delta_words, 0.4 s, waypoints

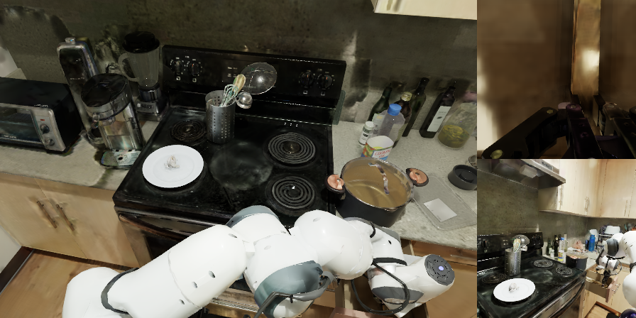R 476 996 388, 3 98 17, 98 0 -20, 17. Camera 877, 0 69 73, 100 -1 0

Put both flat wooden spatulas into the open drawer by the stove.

R left 3 near 1 tipaway 0 close 16
